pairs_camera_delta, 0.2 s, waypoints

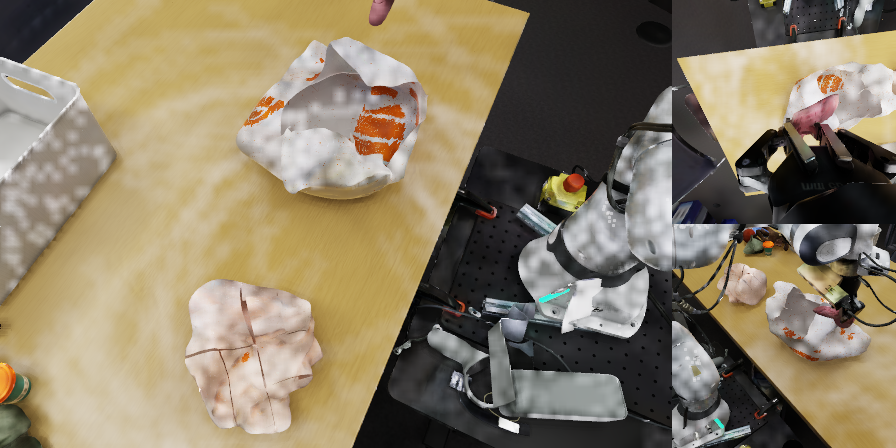R 120 -368 603, -9 44 89, -55 73 -41, 39. Camera 658, 1 -45 -89

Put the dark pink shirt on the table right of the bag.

position x=+30 y=-47 z=+27 rotation rx=+0.0 ry=-0.2 rz=-1.0 grip=-38
